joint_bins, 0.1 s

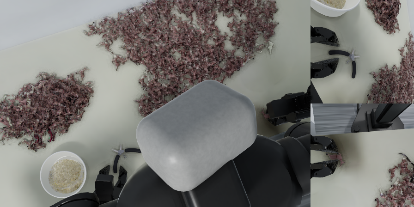R joints 64 -40 -24 -129 28 8 62, 106 -357 18, 3 25 -97, 99 -12 0, 18. L joints 27 74 -63 -129 38 -8 47, 118 194 17, 60 -24 -77, -38 -93 0, 31. Camera 85 64 1162, 17 -6 -98, -34 -94 0

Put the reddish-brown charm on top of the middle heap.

134 131 119 119 125 129 134 0 131 136 127 118 127 127 134 141
